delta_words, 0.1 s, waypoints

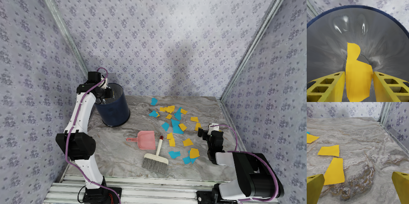R 370 755 427, 25 39 89, 97 -7 -24, 93. L -318 551 583, -4 75 66, 100 0 6, 37. Camera 831, -2 73 68, 100 2 0

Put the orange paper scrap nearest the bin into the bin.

R right 0 L left 4 up 18 away 8 tipaway 5 close 5
